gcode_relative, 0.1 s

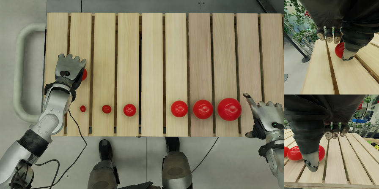R 170 -351 372, -1 2 -100, -100 10 1, 89, tips -18 -55 135, -19 -167 127, 3 -89 86, 15 -87 85, 32 -94 83. L 364 97 306, -1 0 -100, 94 -33 -1, 42, tips -2 74 135, -2 131 137, 9 88 86, 22 90 84, 38 96 78. Camera 183 -59 1105, 12 -2 -99, -14 -99 1

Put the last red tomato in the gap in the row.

T1 G91 G1 X0.0 Y0.0 Z0.0 A0.0 B0.0 C0.0 S92.6
T2 G91 G1 X-1.7 Y-2.7 Z9.3 A0.1 B0.0 C-0.3 S0.0
